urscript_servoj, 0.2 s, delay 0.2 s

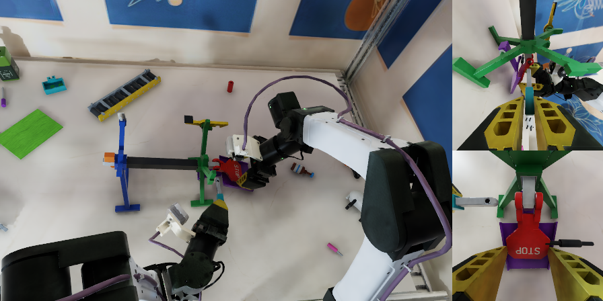R joints 11 108 73 -45 -35 -78, 345 -141 54, 0 58 -81, 100 3 2, 59. L joints -75 123 41 76 -51 -85, 243 -81 82, 91 -40 -7, 0 -17 99, 12. Camera -1 -2 699, 53 -14 -84, -8 -99 12
servoj([0.1993, 1.8899, 1.2696, -0.7941, -0.6104, -1.3552]) # right
rq_move(92) # right
servoj([-1.3031, 2.1423, 0.7097, 1.3316, -0.8883, -1.4756]) # left
rq_move(223) # left

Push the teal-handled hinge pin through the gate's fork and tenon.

servoj([0.2027, 1.9006, 1.2672, -0.7938, -0.6075, -1.3629]) # right
rq_move(124) # right
rq_move(255) # left
